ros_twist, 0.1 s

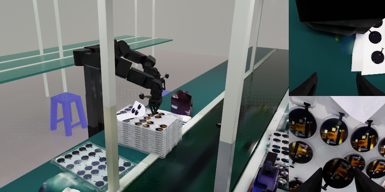R 587 -185 207, -6 -3 -100, -31 95 -1, 44. L 356 317 166, 51 8 -86, 18 -98 1, 56. Camera 1376 -1470 861, -52 78 -34, 83 56 0

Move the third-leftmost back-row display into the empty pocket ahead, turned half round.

right_twist: {linear: {x: -0.016, y: -0.005, z: -0.009}, angular: {x: -0.09, y: 0.32, z: 0.57}}
right_gripper: {position: 0.038}
left_twist: {linear: {x: 0.000, y: 0.000, z: 0.000}, angular: {x: 0.00, y: 0.00, z: 0.00}}
left_gripper: {position: 0.057}
